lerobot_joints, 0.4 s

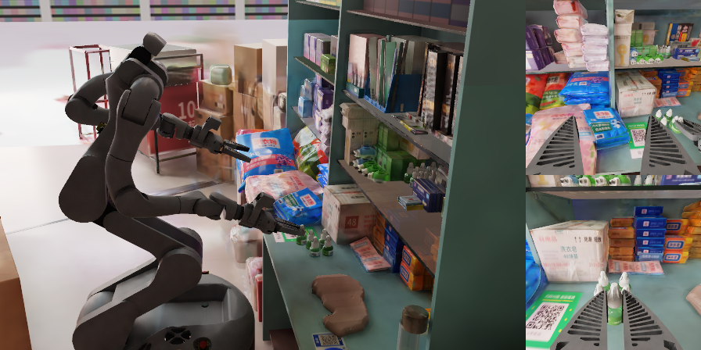R joints -73 -4 -28 -103 1 -11 -22, 513 -26 95, 92 11 -39, 12 -99 0, 25. L joints 128 -3 -9 -163 -4 17 -6, 339 261 303, 92 0 -39, -1 -100 -2, 119. Base. Camera 216 -1794 966, 8 94 -34, 100 -9 0
{"right_j1.pos": -73.3, "right_j2.pos": -4.3, "right_j3.pos": -28.0, "right_j4.pos": -102.7, "right_j5.pos": 1.2, "right_j6.pos": -11.2, "right_j7.pos": -22.0, "right_grip.pos": 21, "left_j1.pos": 127.9, "left_j2.pos": -2.8, "left_j3.pos": -8.9, "left_j4.pos": -162.8, "left_j5.pos": -4.3, "left_j6.pos": 17.5, "left_j7.pos": -6.3, "left_grip.pos": 99, "forward.pos": 0.0, "left.pos": 0.0, "turn_left.pos": 0.0}

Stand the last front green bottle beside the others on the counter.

{"right_j1.pos": -71.7, "right_j2.pos": -3.8, "right_j3.pos": -28.1, "right_j4.pos": -95.9, "right_j5.pos": 1.1, "right_j6.pos": -6.0, "right_j7.pos": -22.2, "right_grip.pos": 15, "left_j1.pos": 127.9, "left_j2.pos": -2.8, "left_j3.pos": -8.9, "left_j4.pos": -162.8, "left_j5.pos": -4.3, "left_j6.pos": 17.5, "left_j7.pos": -6.3, "left_grip.pos": 99, "forward.pos": -0.2, "left.pos": 0.0, "turn_left.pos": 0.0}
